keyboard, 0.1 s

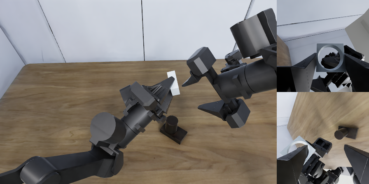R 116 359 305, -57 73 38, 56 68 -48, 68. L 61 340 325, 74 -38 55, -22 -91 -34, 42. Camera 551, -5 74 67, 100 6 0

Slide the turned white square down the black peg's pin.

R> a3 r4 w1 k3 e3 j1 L> x42
